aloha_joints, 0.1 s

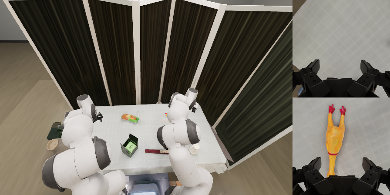R joints -133 -37 117 -108 39 121 36, 618 -334 179, 2 0 -100, -92 39 -2, 84. L joints 23 -9 0 -136 0 127 -71, 436 438 241, 0 0 -100, 77 -64 0, 85. Camera -107 33 1150, 70 0 -72, 2 -100 3
[0.408, -0.153, -0.006, -2.376, -0.006, 2.221, -1.247, 1.00, -2.315, -0.646, 2.036, -1.883, 0.684, 2.110, 0.620, 0.99]

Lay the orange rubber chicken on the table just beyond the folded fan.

[0.408, -0.153, -0.006, -2.376, -0.006, 2.221, -1.247, 0.99, -2.374, -0.692, 2.045, -1.804, 0.693, 2.049, 0.686, 0.99]
